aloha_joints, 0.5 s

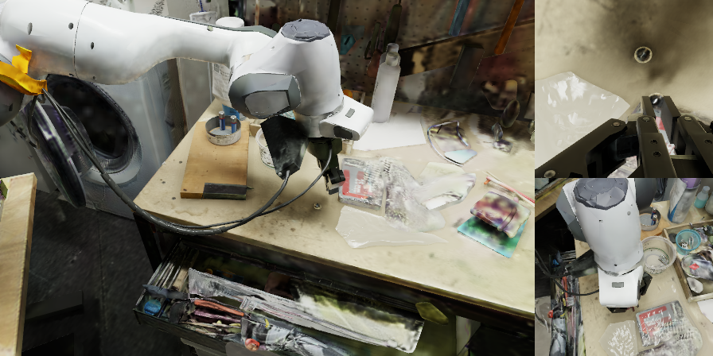R joints -13 55 -4 -51 7 120 -11, 821 -214 47, 23 -4 -97, 12 99 -1, 13. Camera 505 -723 617, 24 69 -68, 95 -32 1
[-0.234, 0.963, -0.061, -0.886, 0.117, 2.101, -0.196, 0.15]

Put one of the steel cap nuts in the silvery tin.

[-0.205, 0.593, -0.004, -1.354, 0.108, 2.160, -0.370, 0.00]
